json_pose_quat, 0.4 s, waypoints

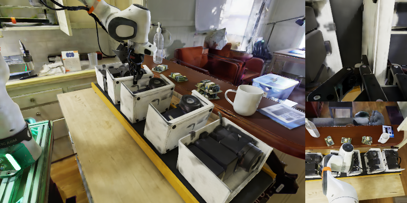R 509 175 172, -5 22 -97, -15 96 22, 27. Camera 313 -607 496, 32 81 -49, 94 -35 3
{"arm": {"position": [0.509, 0.175, 0.172], "rotation": [0.018, 0.078, -0.991, -0.112], "gripper": 0.027}}

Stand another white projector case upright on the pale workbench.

{"arm": {"position": [0.508, 0.173, 0.205], "rotation": [0.020, 0.078, -0.990, -0.117], "gripper": 0.000}}
